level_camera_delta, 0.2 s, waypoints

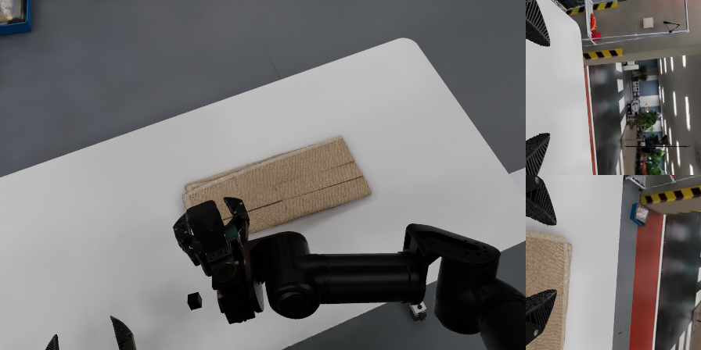R -110 919 381, -27 54 80, 93 -8 36, 75. L -324 944 175, -34 10 93, 94 6 34, 95. Camera 1064, 0 90 44, 100 0 0

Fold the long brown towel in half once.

R534474481501499511520
